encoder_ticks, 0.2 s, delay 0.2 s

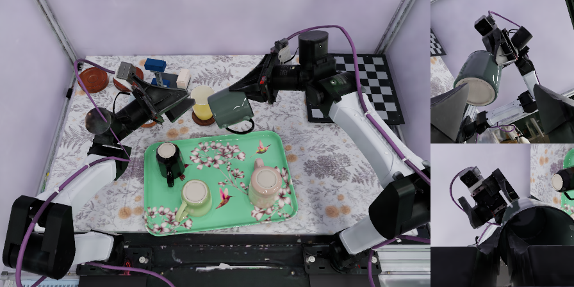R joints 21 88 84 -23 -47 72, 319 -23 353, 31 90 -30, -12 -28 -95, 8. L joints -13 73 37 59 43 -86, 295 92 353, 50 -82 29, -44 5 90, 88. Camera -182 7 948, 51 2 -86, 0 -100 -3
2288,3044,3007,1783,1512,2863,8,1897,2875,2474,2719,2540,1067,88

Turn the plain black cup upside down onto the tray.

2288,3013,3001,1832,1477,2882,0,1892,2879,2455,2726,2526,1081,89
